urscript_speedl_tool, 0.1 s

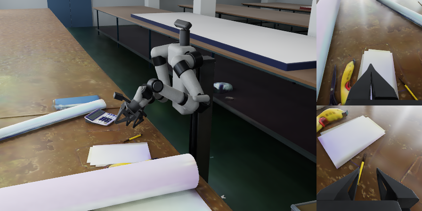R -152 752 1745, -41 68 -61, -83 0 55, 44. L -194 626 1491, -74 65 -16, -20 0 98, 0. Base. Camera 823, 0 34 94, 100 0 0

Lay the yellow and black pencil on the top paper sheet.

speedl(in_tool([-0.045, -0.059, 0.059, 0.07, -0.05, -0.10]), a=5) # right
rq_move(132) # right
speedl(in_tool([0.005, 0.003, 0.000, -0.03, 0.02, 0.01]), a=5) # left
rq_move(255) # left
set_base([0.000, 0.000, 0.00])
